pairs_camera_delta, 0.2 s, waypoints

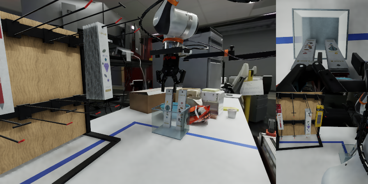R 144 -8 655, -8 100 -1, -81 -6 59, 53. Camera 267, -2 -99 -13

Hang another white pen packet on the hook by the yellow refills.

position x=+0 y=-1 z=+3 rotation rx=+0.0 ry=+0.1 rz=+0.0 grip=+1
